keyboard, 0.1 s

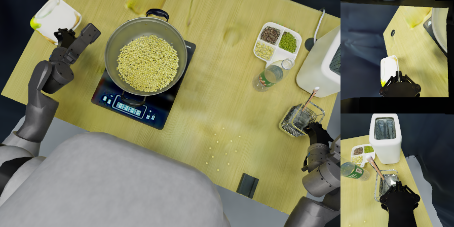R 478 764 82, 42 68 59, 81 0 -58, 2. L -338 756 399, -11 57 82, 55 72 -43, 3. Camera 887, 0 99 15, 100 0 0

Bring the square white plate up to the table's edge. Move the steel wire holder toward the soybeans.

R> a9 w2 q4 x2 L> d12 r9 w4 i1 e2 x3
